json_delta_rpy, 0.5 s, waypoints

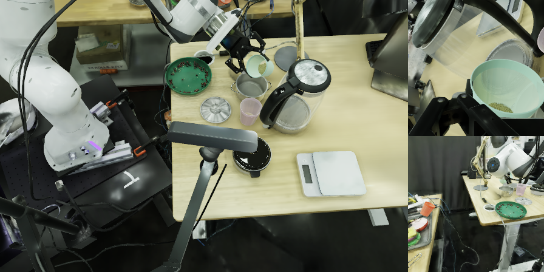R 606 -176 149, 26 -89 -36, -67 10 -74, 73. Camera 108 -578 836, 26 38 -89, 83 -55 1

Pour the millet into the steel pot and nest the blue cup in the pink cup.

{"arm": {"position": {"x": 46.2, "y": 3.1, "z": -16.5}, "rotation": {"roll": -2.1, "pitch": -5.0, "yaw": 2.8}, "grip": 0.37}}
